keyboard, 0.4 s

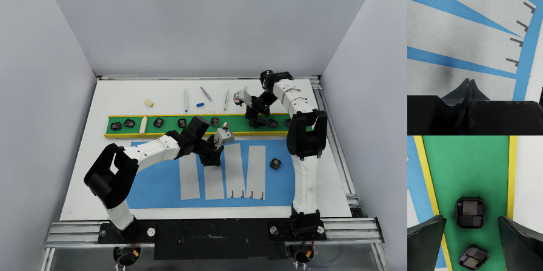R 218 893 619, -41 91 2, 10 2 99, 62. L 53 871 403, 75 66 0, 24 -27 -93, 0. Camera 962, -1 86 52, 100 1 0

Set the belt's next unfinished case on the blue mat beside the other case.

R> a1 f12 s2
